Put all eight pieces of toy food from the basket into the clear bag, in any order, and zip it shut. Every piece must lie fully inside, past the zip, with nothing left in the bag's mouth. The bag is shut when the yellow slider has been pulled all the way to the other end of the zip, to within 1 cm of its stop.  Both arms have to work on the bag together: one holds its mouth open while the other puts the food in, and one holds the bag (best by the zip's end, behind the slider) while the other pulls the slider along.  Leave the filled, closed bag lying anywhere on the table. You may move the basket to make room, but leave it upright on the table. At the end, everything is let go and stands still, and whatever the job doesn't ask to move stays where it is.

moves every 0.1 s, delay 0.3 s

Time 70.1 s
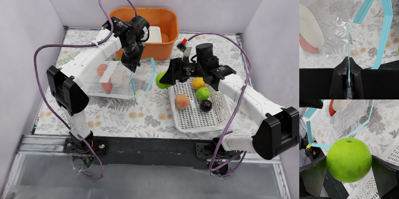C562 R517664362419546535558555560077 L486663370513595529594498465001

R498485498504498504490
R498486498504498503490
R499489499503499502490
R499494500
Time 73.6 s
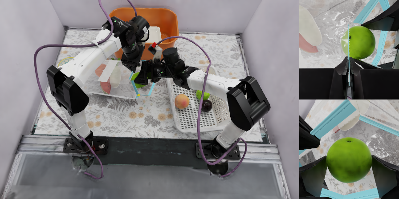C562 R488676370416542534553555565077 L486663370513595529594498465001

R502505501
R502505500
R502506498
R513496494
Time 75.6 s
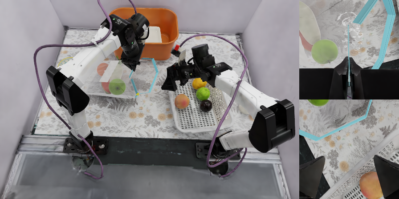C562 R522674361423558526553536576090 L486660370514594530594497465001

R540510481510478485500
R538509481509479485500
R535508483508481486500
R531508484506484488500
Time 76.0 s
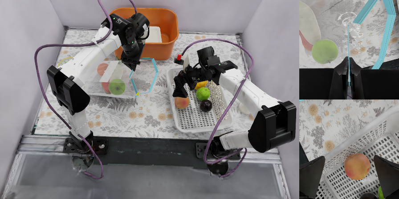C562 R533680357430569518544522587090 L486660370514595530594497465001

R522505486503488491500
R519504486502490493500
R517504486501492494500
R517504486500493494500
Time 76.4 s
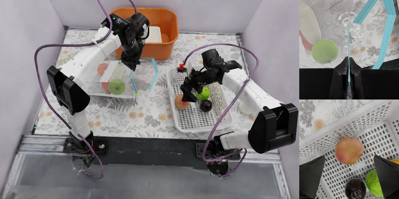C562 R542684354437577514532509594090 L486660370514595530594497465001

R516505486499494495500
R515505486499494495500
R514505485499495496500
R514504485498495496500
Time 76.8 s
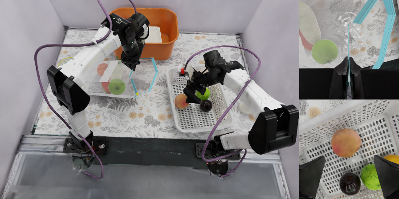C562 R546685354441580513525503597090 L486660370514595529594497465001

R513503486498495496500
R510502487497496497500
R507501487497497498500
R505501487496498499500
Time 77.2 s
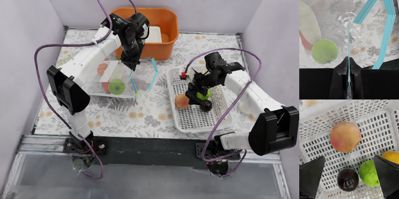C562 R549687353444582512521500598090 L486660370514595529594497465001

R505500488496499500500
R504500488496499500500
R504500488496499500500
R503499488496499500500
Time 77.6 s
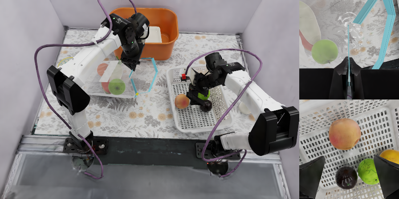C562 R551687353445583512519498598090 L486660370514595529594497465001

R502499491496500501500
R500500494
R499500497
R497499499
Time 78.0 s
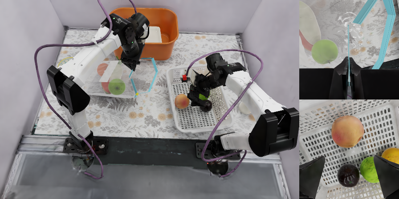C562 R552687351446584510519500598090 L486660370514595529594498465001

R497499500
R498500501
hold
hold
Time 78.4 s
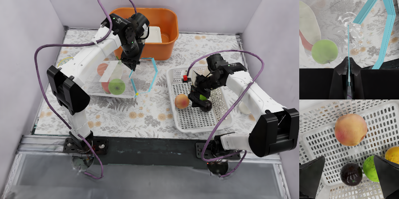C562 R552687349446584509519502598090 L486660370514595529594498465001

hold
hold
hold
hold
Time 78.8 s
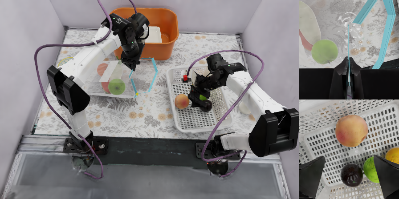C562 R552687349445583508519503598090 L486660370514595529594498465001

hold
R492513504
R484526505
R482531506
R479532507
R479528512504501499500
R478527513504502499500
R479528512504502499500
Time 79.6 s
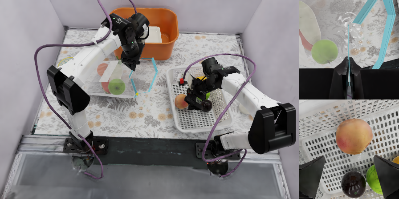C562 R548694349445583506518505598090 L486660370514595529594498465001

R486518512504503499500
R492509511504503499500
R497501510504502499500
R498500507504502499500
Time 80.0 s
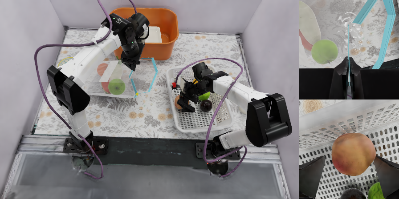C562 R542703350444583505517506598090 L486660370514595529594498465001

R499500505503501498460
R500501504502501498460
R500501502501501498460
R500500501501501499460
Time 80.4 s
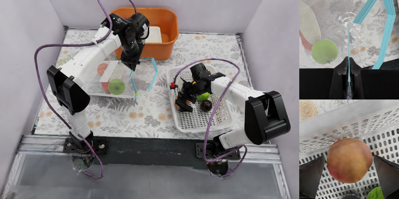C562 R541705351444582508519504598084 L486660370514595529594498465001

R500500501501500499460
R500500501500500500460
R504480500
R507461499
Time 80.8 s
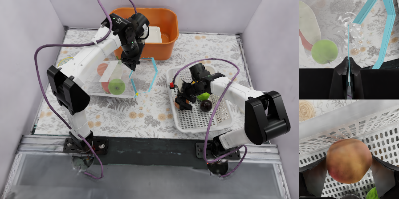C562 R541705352445583509520502598074 L486660370514595529594498465001

R506444500499502503490
R502432501499504506490
R497435498496508511490
R492443493490511514490
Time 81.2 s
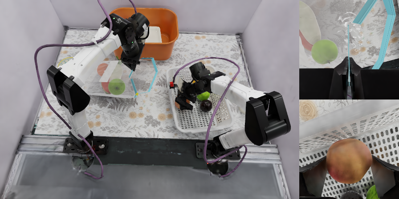C562 R541701352446584508520503598074 L486660370514595529594498465001

R487451492487514517490
R484453494486515519490
R479456497488516521490
R476459500489516521490
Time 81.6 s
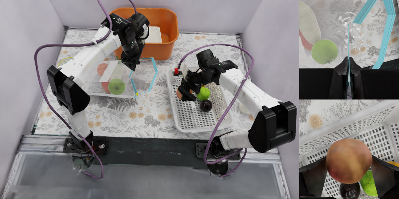C562 R540684355441579514527504596074 L486660370514595529594498465001

R473462503490516522490
R470462508492516523490
R469462510493516523490
R468463510494516523490
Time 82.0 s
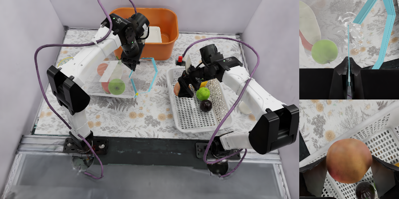C562 R535675354432571515541520589074 L486660370514595529594498465001

R468466508493516523490
R468469507493516523490
R469469508493516523490
R470467510494516522490
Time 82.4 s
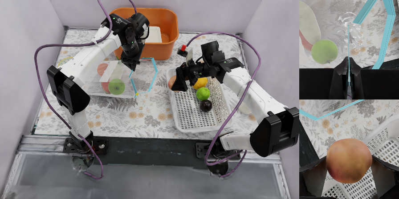C562 R528668358424560524551534579074 L486660370514595529594498465001

R478471510497512517490
R487477509500508512490
R495483507502505507490
R498487504503502504490
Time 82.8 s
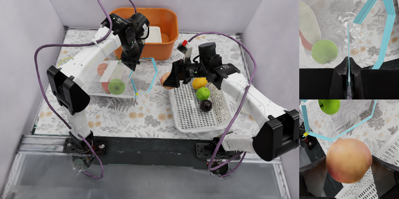C562 R519663359418548531555551566074 L486660370514595529594498465001

R499489503504501503490
R499489503505500503490
R500490502505500502490
R500493501503500501490
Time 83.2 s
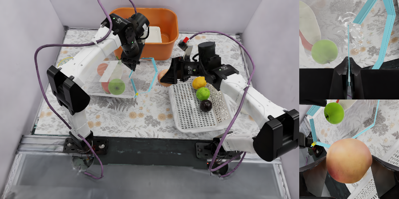C562 R517661360417544534555556562074 L486660370514595529594498465001

R501498501
hold
hold
hold
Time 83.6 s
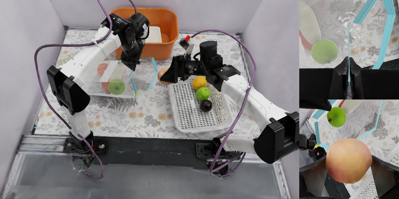C562 R517658361416541536554555564074 L486660370514595529594498465001

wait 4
R485503504
R471504508
R466503510
R460497513
R459489517504502503490
R462486517505503504490
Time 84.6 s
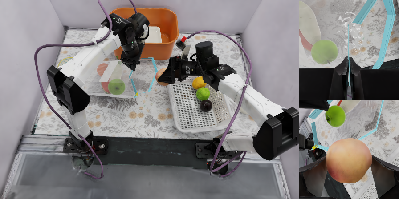C562 R513661361417544534555555563074 L486660370514595529594498465001

R465496516504503504490
R470506515504503504490
R472514514504503504490
R473519513503502503490
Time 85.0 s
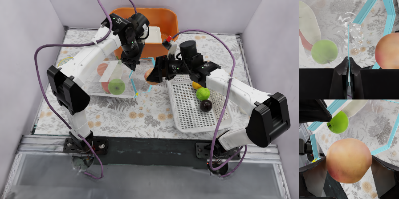C562 R502664364417545533554555564074 L486660370514595529594498465001

R473520511503502503490
R472521510502501502490
R479513507502501502490
R487506504
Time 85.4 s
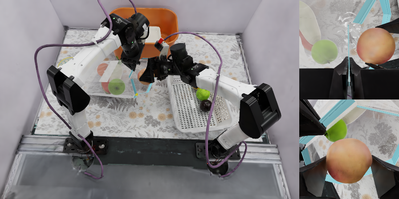C562 R494670368417544534555554564074 L486660370514595529594498465001

R494497503501502502514
R496495502501502502514
R497496501500501502513
R497497500
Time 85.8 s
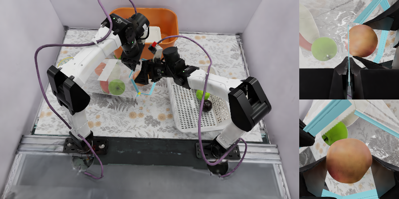C562 R489675370416543534554554565074 L486660370513595529594498465001

R497498499
R498499499
hold
R510490496
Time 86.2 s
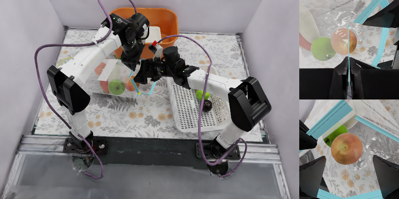C562 R488675370416542535554554564086 L486660370513595529594498465001

R522481493
R532473490
R540467486
R544468486500500498500
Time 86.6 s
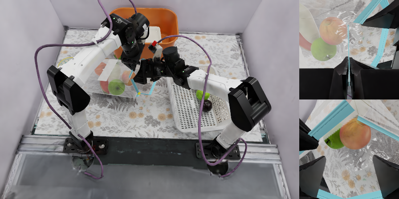C562 R488674370416541535554554564086 L486660370513595529594498465001

R542478484499499497500
R544493481496501492500 L500496500
R547503479493503489500 L499492500
R541509481493504489500 L499490500
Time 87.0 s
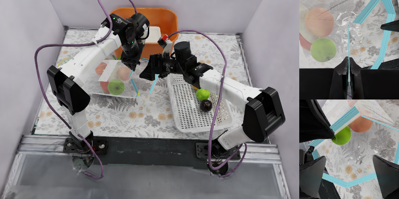C562 R497662368416538539554554564086 L486660370513595529594498465001

R543518481492506486500 L499488500
R545526482492509484500 L498489500
R543528485492509484500 L498491500
R547529485491511483495 L498495500
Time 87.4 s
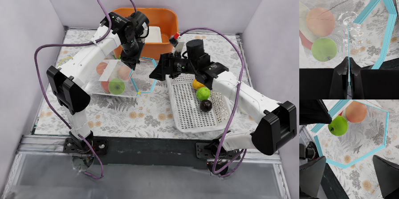C562 R508658364420543541559553561086 L486658370514594530594497465001

R549527485492512482495 L498498499
R546526485492511483500
R548527483492511482500
R550528483491512482500
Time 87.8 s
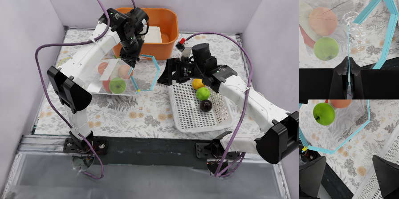C562 R518663360429555544570549552084 L486656371514594530594497465001

R546527484492511483500
R549528483491511482500
R550528482491512481500
R547526483491511483500
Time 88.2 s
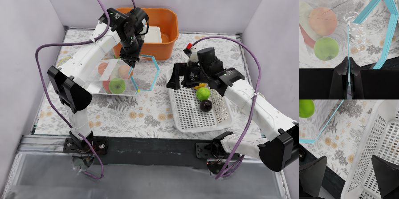C562 R529668356442566548581542540082 L485656370514594530594497465001

R549526481491511482500
R551526480491512482500
R547524481491510483500
R548524479491511482500
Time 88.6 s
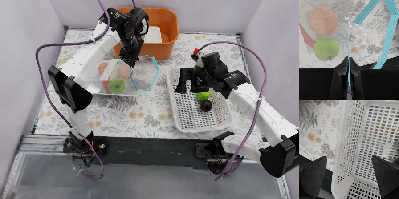C562 R540673353457576549590533528082 L485656370513595530594498465001

R546523479491510483500
R545523479491510483500
R536518482492508487500
R532516484492506488500
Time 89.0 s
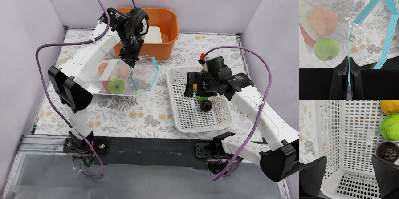C562 R552678350473583549596522516082 L485656370513595530594498465001

R529515485493505489500
R528515484493505490500
R526514484493505490500
R523511485494504491500
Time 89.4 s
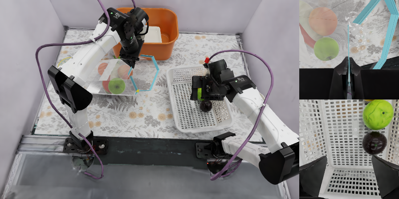C562 R560681347485587547599513507082 L485656370513595529594498465001

R521510486494503492500
R521510486494503493500
R521511486494503493500
R520511485494503493500
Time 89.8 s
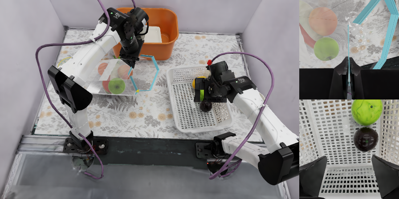C562 R564684346492589545600508503082 L485656370513595529594498465001

R516509486494502493500
R514507487495501494500
R512506488495501495500
R511506488495500496500
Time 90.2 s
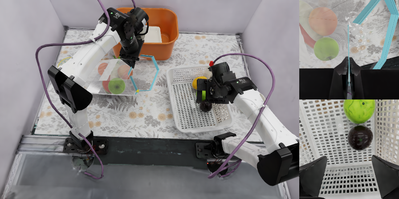C562 R567685345496590544600505500082 L485656370513595529594498465001

R510506488495500496500
R510506489495500496500
R509506490496500497500
R506504493497500498500
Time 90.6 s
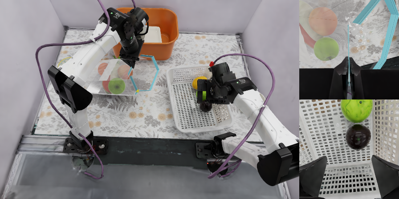C562 R568685344497590544600503499082 L485656370513595529594498465001

R503502496
hold
hold
hold
